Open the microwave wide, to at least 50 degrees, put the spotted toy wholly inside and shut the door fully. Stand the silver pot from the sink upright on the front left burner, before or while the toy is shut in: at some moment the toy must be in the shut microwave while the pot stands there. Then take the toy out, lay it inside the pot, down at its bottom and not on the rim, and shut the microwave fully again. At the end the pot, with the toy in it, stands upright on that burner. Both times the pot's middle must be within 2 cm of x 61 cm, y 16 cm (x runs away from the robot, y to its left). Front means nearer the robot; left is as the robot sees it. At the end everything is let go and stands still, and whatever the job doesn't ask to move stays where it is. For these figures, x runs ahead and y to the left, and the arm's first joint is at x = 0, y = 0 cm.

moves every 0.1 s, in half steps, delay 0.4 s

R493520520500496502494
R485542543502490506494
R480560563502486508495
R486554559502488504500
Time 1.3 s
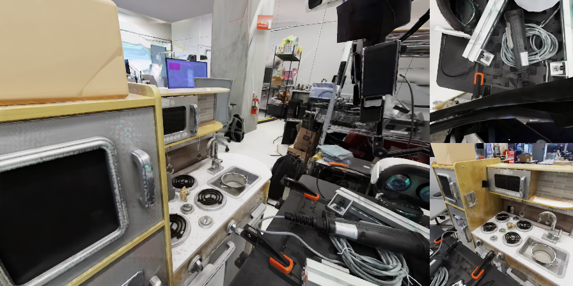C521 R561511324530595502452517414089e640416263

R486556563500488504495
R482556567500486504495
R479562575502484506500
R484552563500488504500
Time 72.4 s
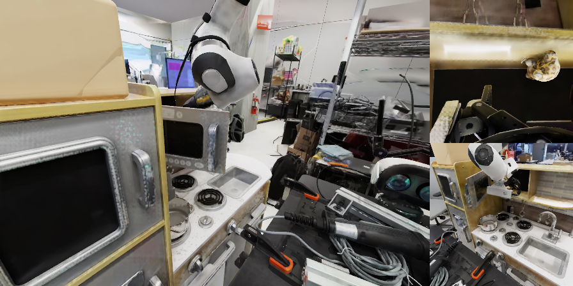C521 R456542401422554531458492410089e551432312

R425556519
R445546518496498502460
R461534515496498502460
R474524511496500502460
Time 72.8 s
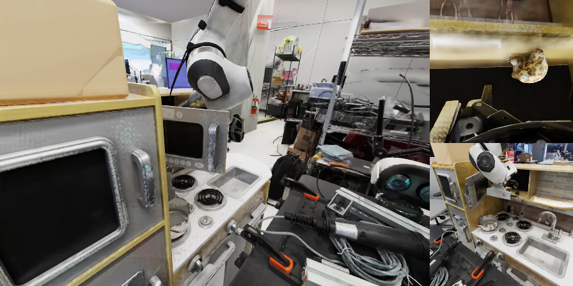C521 R448545399419551528462490408089e548436312

R482516509496500502460
R486514504496500502460
R488514502496500502460
R490514502496500500460
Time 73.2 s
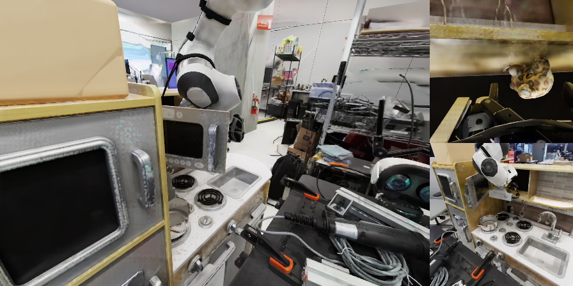C521 R442549400418550528463491408071e543442313

R492514500496498500464
R494510500498498500466
R498506498500498500466
R502506496500498498467
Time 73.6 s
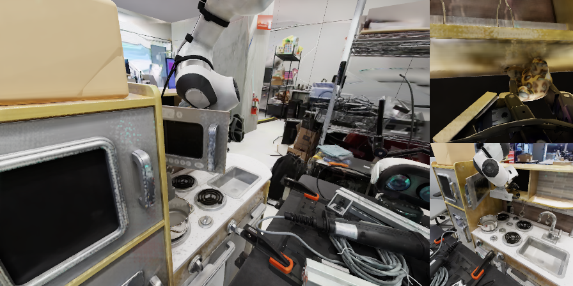C521 R441550401418550528463490408035e543443314

R502506496
R502506496
R502506496
R504506496
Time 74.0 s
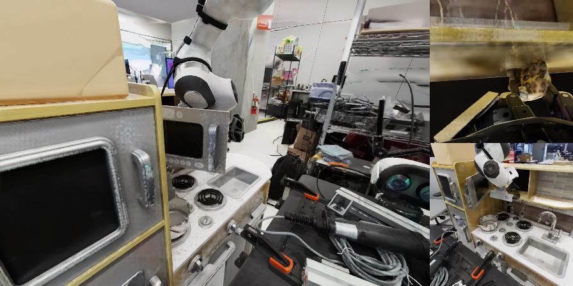C521 R440550402418549528462489408033e542445314

R532488485498498496490
R561470476496498492490
R589454467496498488490
R613436460494500488490
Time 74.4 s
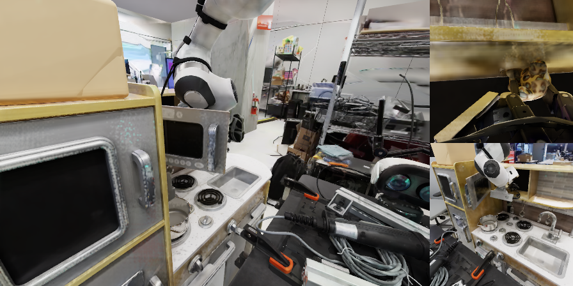C521 R440550401418550527463489408033e542444314

R593440465496502492490
R567446472496504496490
R541456479
R527468483
